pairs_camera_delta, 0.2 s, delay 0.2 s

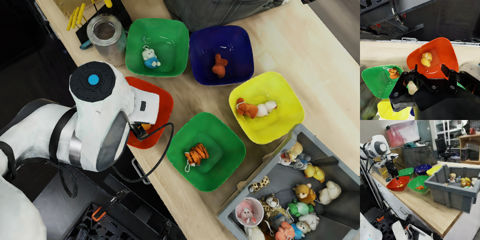R -133 2 741, -1 19 98, -60 -79 15, 78. Camera 863, 0 -19 -98

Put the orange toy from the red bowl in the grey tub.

position x=+6 y=-6 z=+16 rotation rx=+0.3 ry=+0.6 rz=+1.0 grip=-1
